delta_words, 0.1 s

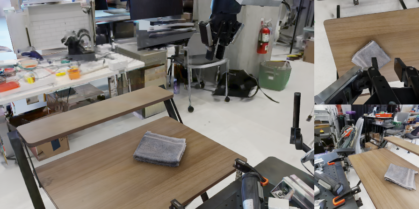R 156 216 758, -12 99 2, -82 -9 -57, 32. Camera 637, 0 43 90, 100 0 0

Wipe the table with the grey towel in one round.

R left 39 down 79 away 42 tipnear 1 ccw 1 tipright 2 close 2
